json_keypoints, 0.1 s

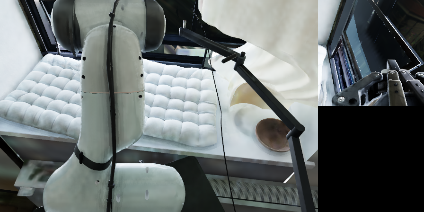R 856 -116 293, 84 42 -34, 54 -71 46, 0. Camera -186 -10 849, 59 -24 -77, -38 -93 0
{"arm": {"points": [755.2, -166.0, 334.6, 850.7, -108.5, 288.8, 861.6, -122.9, 298.2]}}

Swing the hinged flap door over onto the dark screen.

{"arm": {"points": [758.8, -164.7, 334.0, 853.0, -106.8, 286.2, 864.1, -120.5, 295.6]}}
